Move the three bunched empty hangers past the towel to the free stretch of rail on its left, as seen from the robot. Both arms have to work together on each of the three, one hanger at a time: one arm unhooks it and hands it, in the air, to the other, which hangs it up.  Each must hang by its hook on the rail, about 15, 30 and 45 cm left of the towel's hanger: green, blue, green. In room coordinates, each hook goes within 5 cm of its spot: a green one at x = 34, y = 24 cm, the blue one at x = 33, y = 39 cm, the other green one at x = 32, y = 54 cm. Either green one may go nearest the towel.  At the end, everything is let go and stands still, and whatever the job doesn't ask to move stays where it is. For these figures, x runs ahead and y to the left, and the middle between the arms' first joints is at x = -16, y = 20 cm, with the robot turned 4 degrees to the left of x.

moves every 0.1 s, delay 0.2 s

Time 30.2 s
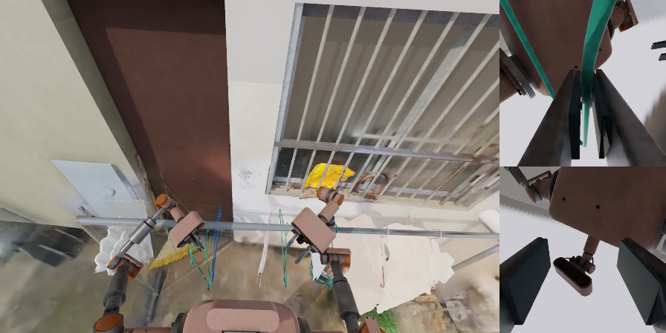C544 R542673320429515432569533435047e600738344 L453707339563485424570468564007e358739335

L453505479502500503494e465489471
L473503487e480492482
L489501495e492497493
L498500499
hold
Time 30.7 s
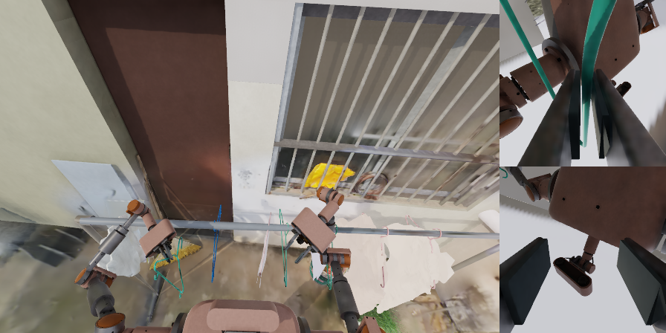C544 R542673320429515432569533435047e600738344 L427711329563491423572468562007e339735320

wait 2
R499501501e500501500
R499504503501501501500e502503498
R499507505503503503500e504507496
R498511507504504505500e506511494
R497515510505505506500e509515492
R497519512506507506500e511517490
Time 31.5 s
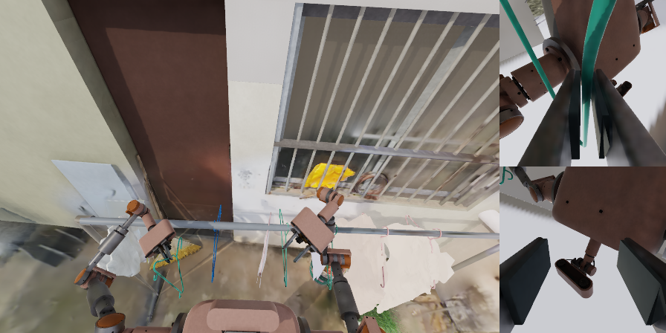C544 R541674321427515434567536435047e601740343 L427711329563491423572468562007e338735320

R498522514508508506500e512519487
R498525515509508507500e514521485
R498529516510509507500e516523482
R499532517512510506500e517525480
R500535518513511505500e518525478
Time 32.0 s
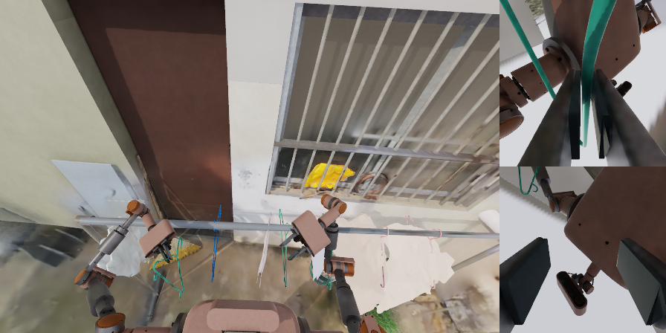C544 R540686328418515446553554435047e606749337 L427711329563491423572468562007e338735320

R501538518514511504500e519525475
R502542518516511503500e520526472
R504544517517510501500e520525470
R507547516517510500500e520524468
R509548514518509498500e521523465
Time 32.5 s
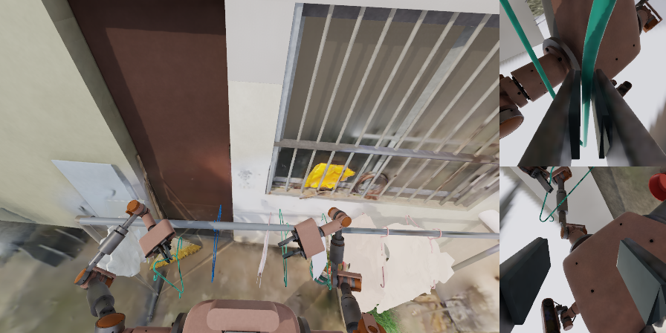C544 R540705337408521467537576446047e615761325 L427711329563491423572468562007e338735320

R510549512519508496500e521520464
R512550510519507495500e521518463
R514550508519506493500e520517462
R516550506519505492500e520514462
R518548504518503491500e520511462
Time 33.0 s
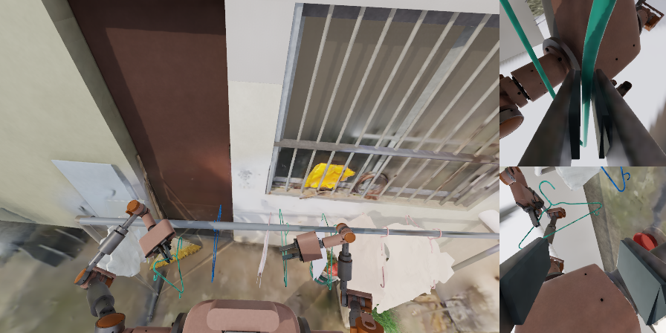C544 R545729344407534490536589472047e625772307 L427711329563491423572468562007e338735320

R520547501517502489500e519509463
R520545499517501489500e518507464
R520542497516499489500e517505465
R521539496514498488500e516502468
R521535495513498488500e515501471
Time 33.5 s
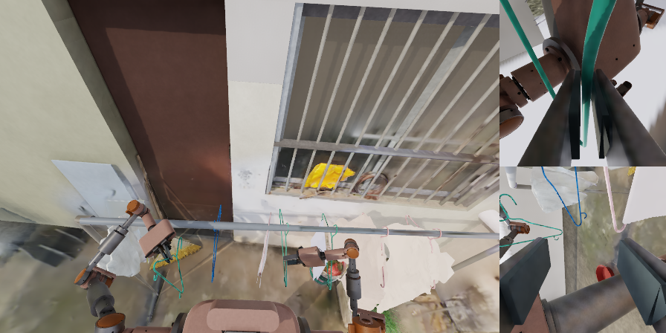C544 R555753345414551507551586501047e634777289 L427711329563491423572468562007e338735320

R519532494512497489500e513500472
R518528493510497490500e512499475
R516524493508497491500e510498479
R514520494507497492500e509498483
R511515495505497493500e507498487
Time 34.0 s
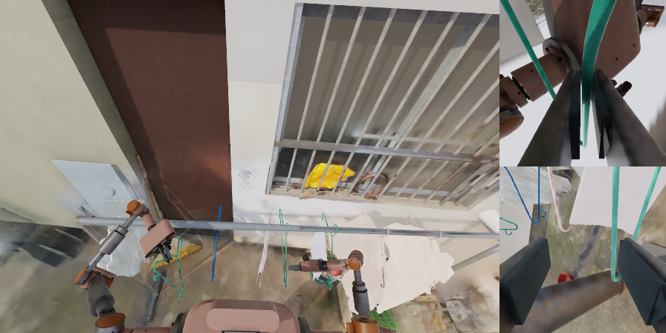C544 R564769342425565515566571523047e641777275 L427711329563491423572468562007e338735320

R508510497504498495500e505498491
R505506498503499497500e503499494
R502503499e501500496
hold
hold
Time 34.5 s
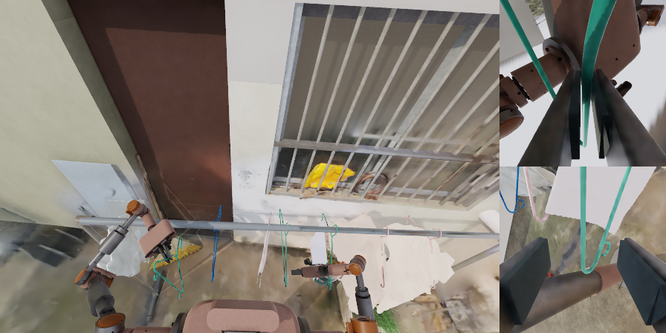C544 R568775340431570518571563531047e643777270 L427711329563491423572468562007e338735320

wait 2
R497503500500500501489 L500504505505500501494
R494506501500500501489 L500508510510500501494
R492508501 L500508512512500500494
R491508501 L500507513513500500494e513503513
R491508501 L500507513513500500494e514503513
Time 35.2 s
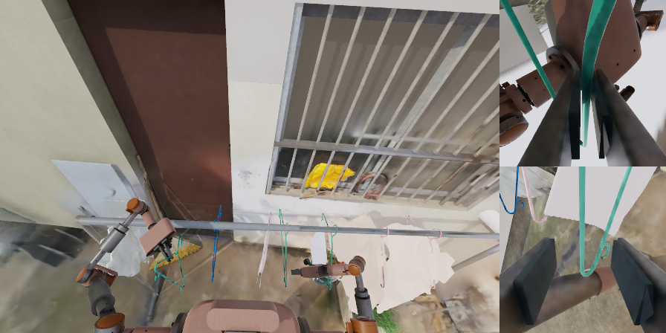C544 R567776341431570519571563531038e643777269 L427713331563498422572463559007e340735322

R493507501 L500506511511500500494
R493507501 L500506512511500500494
R492508502 L500506513513500500494
R493507501 L501505512512500500494
R493507501 L501506511511500500494
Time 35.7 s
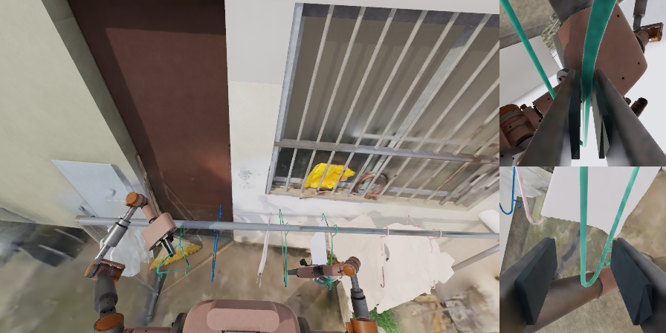C544 R564780342431570519571563531038e640779268 L427716338563515424572451550007e345734327

R492507501 L500508512511500500494
R492507501 L500508511511500501494
R493507501 L500509510510500501494
R493507502 L500511510510500500494
R492508501 L500512510510500500494
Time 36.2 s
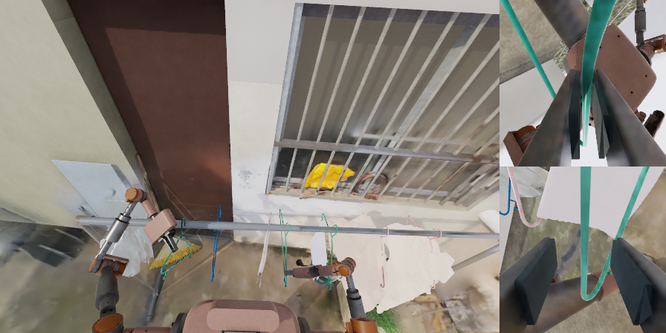C544 R560783342431570519571563531038e637780268 L427720343563530428572442539007e348732331

R494505501 L500508506506500500494
R497502500499500500463 L500509504505500500494
R500500500499500500463 L500512505506500500494
R500500500500500500482 L500514505506500501494
R500500500500500500495 L500515504506500501494
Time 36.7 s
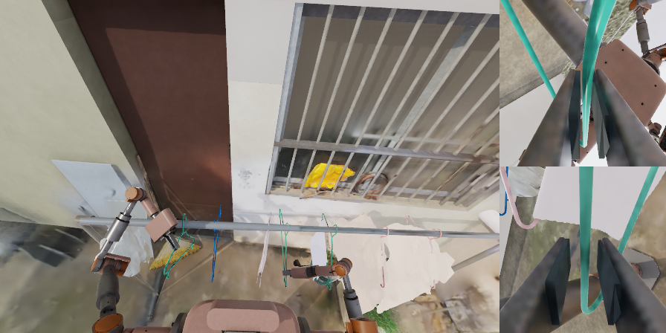C544 R557786343431570518571563531013e636781267 L427725347563539433571437530007e349733332

R500500500500500500495 L500512503505500500494
R500500500500500500495 L500512504505500500494
L500514505505500500494
L500514504505500500494
L500514504505500500494
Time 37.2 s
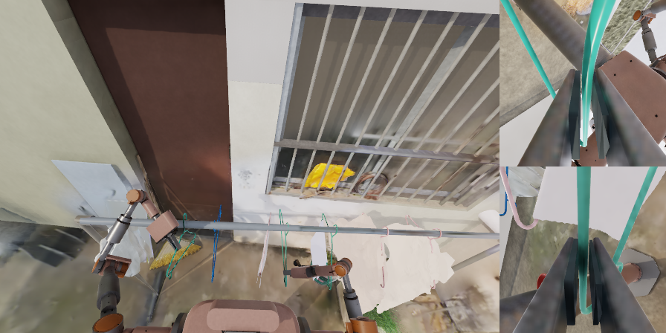C544 R557786343431570518571563531007e636781268 L427732349563546437572434523007e349735331

L500514504506500500494
L500515505506500500494
L500515505505500500494
L500510503
L500510502504500500494
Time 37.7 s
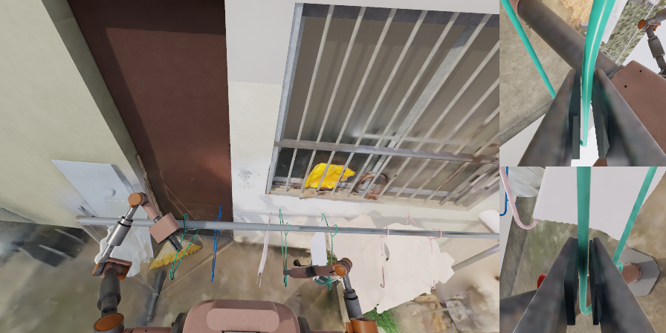C544 R557786343431570518571563531007e636781268 L427739352563552442572432516007e350738329

L500513503507500500494
L500514504507500500494
L500514504507500500494
L500515504507499501494
L500510502504499501494
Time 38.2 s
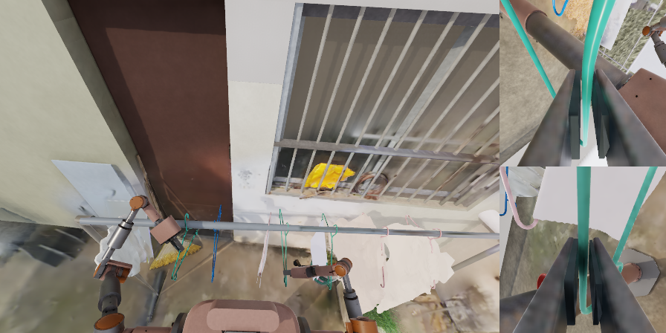C544 R557786343431570518571563531007e636781268 L428745353563557447571430509007e350740328

L500510501505500500494
L500513501507500500494
L500515501507500500494
L500515500507500500494
L500515500508500500494
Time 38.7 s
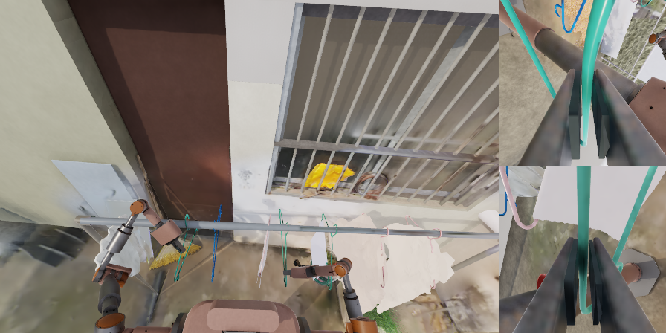C544 R557786343431570518571563531007e636781268 L428751354563563454571430502007e349743324

L499510500505500500494
L499510501504500500494
L500513502506500500494
L500515502507500500494
L500515502507500500494
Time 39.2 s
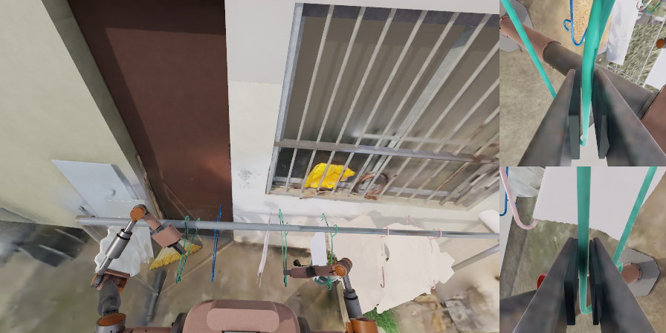C544 R557786343431570518571563531007e636781268 L428758355563567461571430494007e347747320

L500515502507500501494
L500512501506500501494
L499512502506500500494
L499513504507500500494
L500514505507499500494
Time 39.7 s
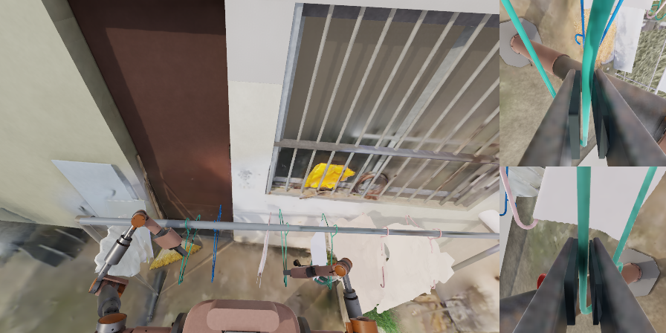C544 R557786343431570518571563531007e636781268 L428765356563571470571431485007e347750316

L500514505507499500494
L499515505507500500494
L499511504505500500494
L500510505505500500494
L500511507506500500494
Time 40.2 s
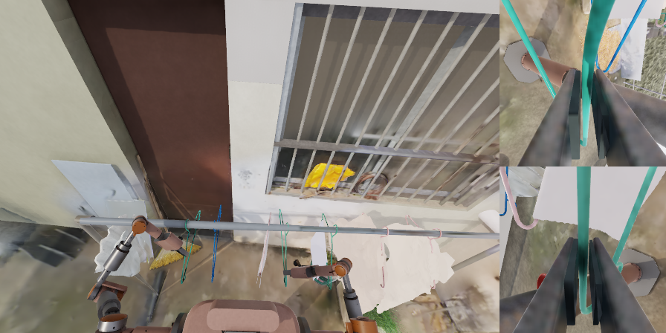C544 R557786343431570518571563531007e636781268 L428771359564574479571433477007e346754311

L500513508507500500494
L500513508507500500494
L500513508507500500494
L500510506505499501494
L499505502501499501520
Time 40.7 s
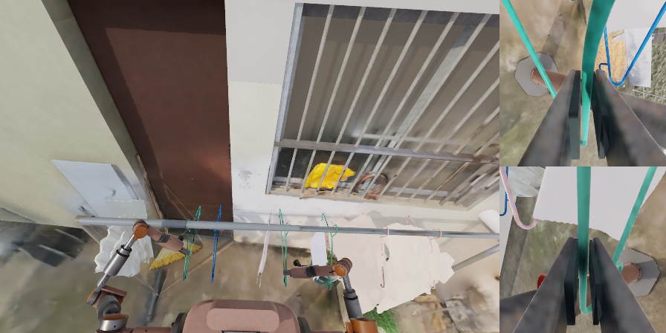C544 R557786343431570518571563531007e636781268 L428777364564576490570437467007e346757307

L499502500500500500520
L500501500500500500509
hold
hold
hold
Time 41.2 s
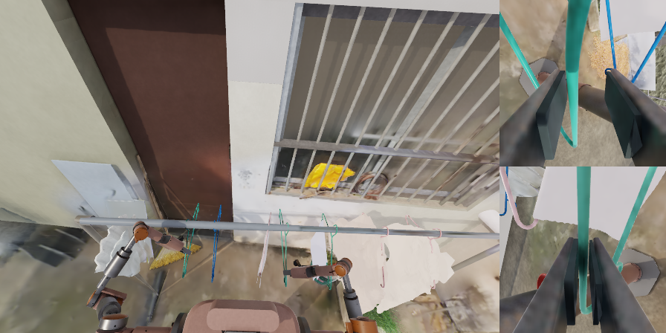C544 R557786343431570518571563531007e636781268 L427778364564577492571438467026e346758305

R500491493496500500495 L497493496500500500520
R500482487491500500495 L493486492500500500520
R500467482486500500495 L491475486500501500506e484486497
R500455479483499500495 L490467483e482482498
R500450484483499500495 L506465484493500500500
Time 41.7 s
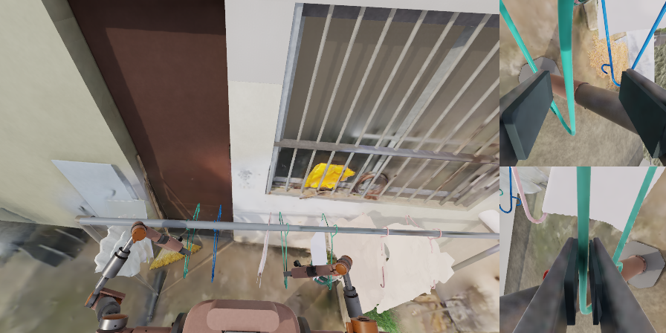C544 R557781339430571512571566524007e635780274 L426775362564576491570437467046e345756306

R500449489484498500495 L523465487486500500500
R499451494485498500495 L538465490483501500500
R499452498486498501495 L546466492482501500500
R499454499485499501495 L549467492482502500500
R499454500485499501495 L550467492481502499500
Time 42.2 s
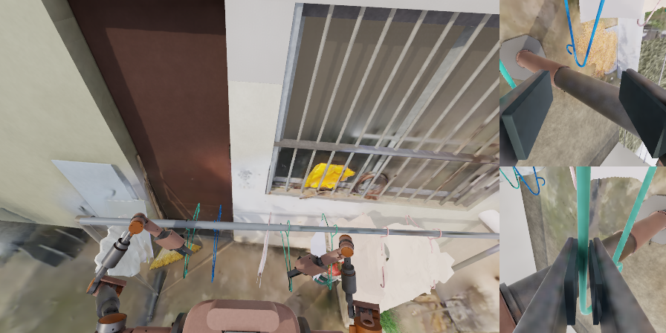C544 R557757331430570488571571500007e630773301 L435757354564573476571432483046e347748318

R499454497485498501495 L550466492481501499500
R499454494485498501495 L550467492481501500500
R500454493487499501495 L550467491481502500500
R500455492488499500495 L550467491481501499500
R500455493488498500495 L549467492481501499500e537487523
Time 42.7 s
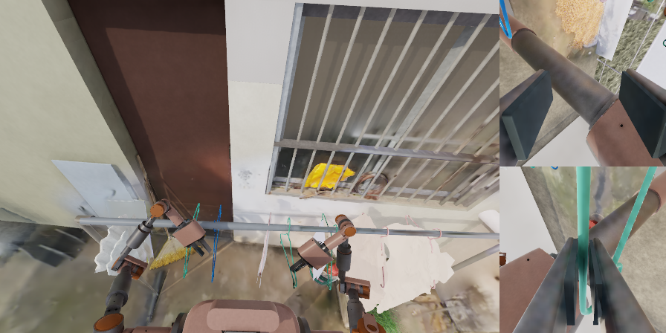C544 R557734329428562468569569478007e623762322 L460741350563560451572431507046e366742337

R499455495488498501495 L549467492481501499500e538487521
R500456493486499501495 L548468492482501500500
R500458490483500501495 L546470492482501500500
R500465489482499501495e489491509 L539474493485500500500
R500471489482499501495e488498505 L533478494487500499500
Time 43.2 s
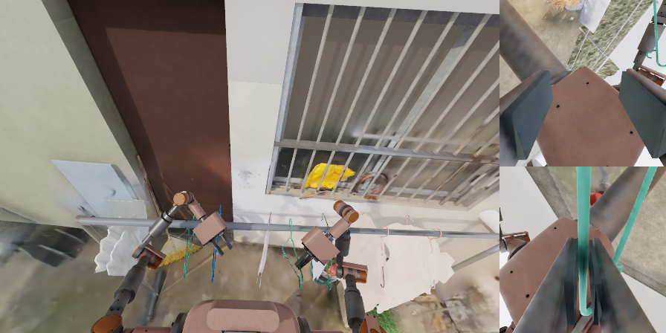C544 R557712325429552452570561461007e619750334 L484724345563540433572437530046e385737347

R499475490481499501495 L527482495489500499500
R500477491481499501495 L525484496490501500500
R499478491481500501495 L524484496491501500500
R498478491481500501495 L525484496491500500500
R484474492485500501495 L533478494487500500500
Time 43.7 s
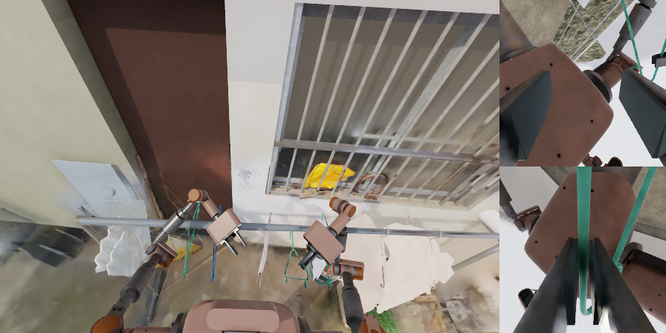C544 R557697319428531438569545443007e615748336 L499714342563524426572445543046e399735350

R470469494489499501495 L541472493483500500500
R459468496495499501495 L546469492481500499500e530489504
R453469497 L547469492481501499500e529487504
R460476497 L538477493485501501500
R470482497502499500495e470484511 L529482495489500501500
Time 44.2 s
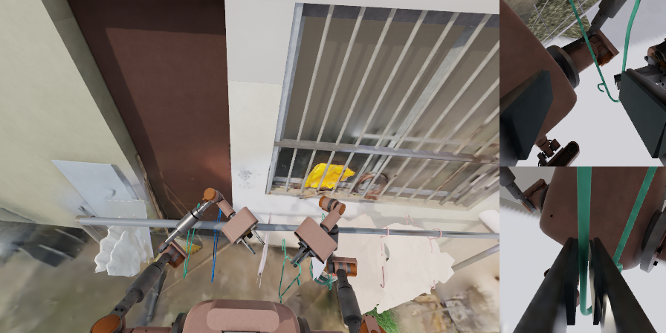C544 R544683317428516432569533435007e607747338 L518701339563503422571459556046e412733351

R485491499e480491506 L515490497495500500500
R495496499 L504497499e501496502
Le497496502
hold
hold
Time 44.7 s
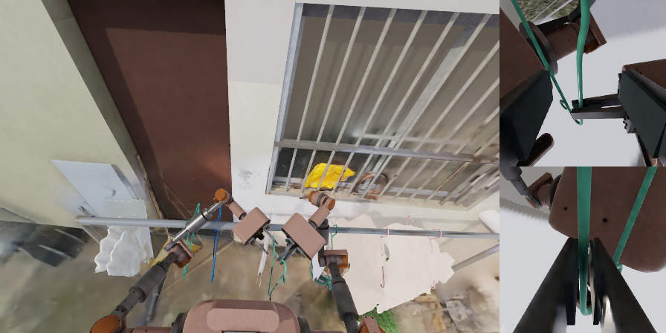C544 R533677316429518432569534436007e598741343 L528694337562493422572467561046e420730351

hold
R497500500 L501500494
R494500500 L502500488499501500500
R492500500 L502499485
R492500500 L503499485500502500500e494496503
R492500500e488502499 L502499485e493493504
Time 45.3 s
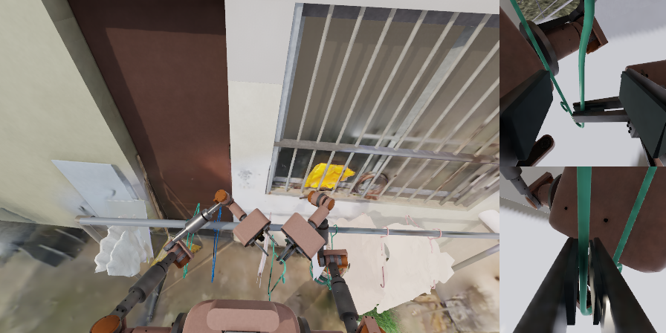C544 R532677316429517432569534436007e597741343 L529694334562493422572467560046e419730351

R493500500e488502499 L502501487
R494500499 L502500488499501500500
R495500499 L501500491
R496500500 L501500492499501500460e496495502
R496500500 L501499492500501500460e496494503
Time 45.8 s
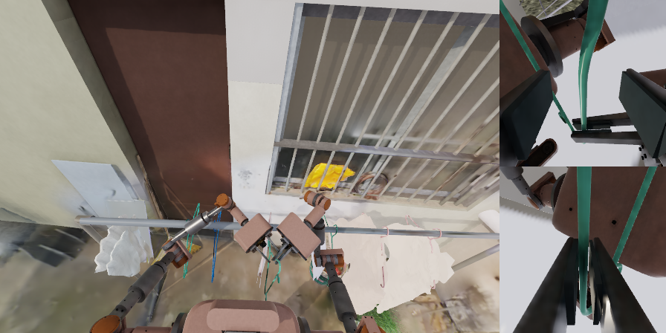C544 R528677316429517432569534436007e593741343 L530694328561493421574467559046e417730352

R497500500 L500501495500501501473
L500500498500500500493
L500500499500500500494
R499500500500500500517 L500501499500500500494
R499500500500500500517 L500500499500500500494
